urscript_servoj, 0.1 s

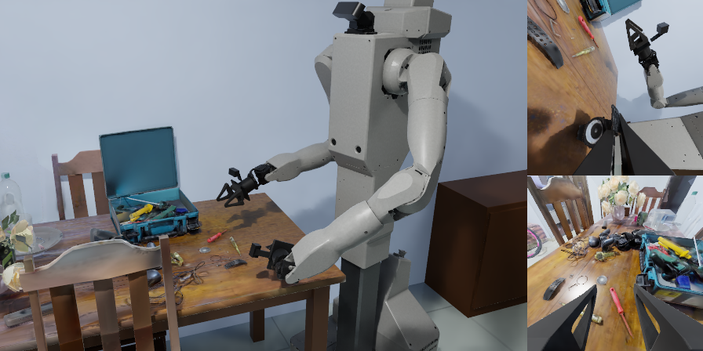R joints 30 -7 -10 111 -8 -13 5, 451 -337 159, 94 -4 -35, -3 -100 4, 56. L joints 43 27 -86 -56 69 34 75, 445 -21 91, -46 -88 -13, -34 4 94, 5. Torso joints -92. Base. Head -23 60. Camera 1381 1111 894, -58 -74 -34, -79 62 0
servoj([0.5179, -0.1308, -0.1749, 1.9401, -0.1339, -0.2258, 0.0835]) # right
rq_move(97) # right
servoj([0.7456, 0.4774, -1.5023, -0.9847, 1.1961, 0.5915, 1.3149]) # left
rq_move(241) # left
set_torso([-0.092])
set_base([0.000, 0.000, 0.0000])
set_head([-0.4098, 1.0451])

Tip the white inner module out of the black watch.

rq_move(98) # right
servoj([0.7571, 0.4457, -1.5102, -0.9222, 1.1984, 0.6094, 1.3483]) # left
rq_move(255) # left
set_base([0.000, 0.000, -0.0007])
set_head([-0.4089, 1.0436])
